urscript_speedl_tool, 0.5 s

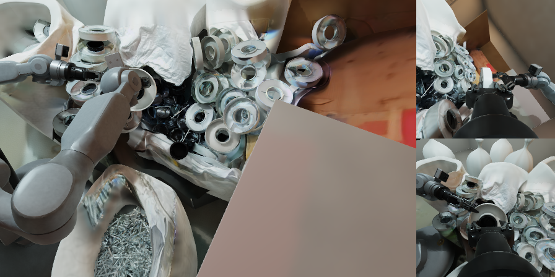R -269 812 619, -12 80 59, 95 -7 29, 82. L -325 806 645, 98 5 -17, -6 -82 -57, 34. Camera 1119, 0 89 45, 100 0 0

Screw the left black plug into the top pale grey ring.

speedl(in_tool([-0.006, 0.010, -0.050, -0.01, 0.00, 0.01]), a=5) # right
rq_move(50) # right
speedl(in_tool([-0.003, 0.003, 0.001, 0.00, 0.00, 0.00]), a=5) # left
rq_move(255) # left
